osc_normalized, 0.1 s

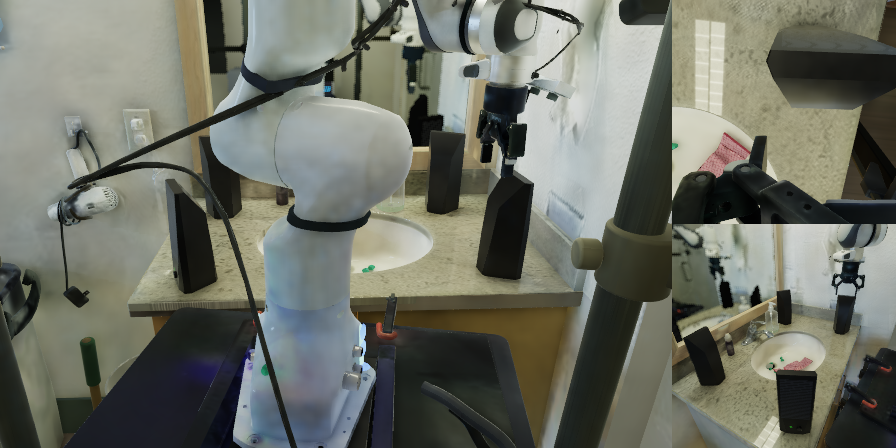R 420 -286 224, 0 1 -100, -95 -30 0, 87. Camera -564 -122 526, 90 14 -40, 15 -99 0

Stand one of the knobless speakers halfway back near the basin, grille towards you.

[-0.004, -0.015, 0.007, -0.005, -0.007, 0.011, -1.00]
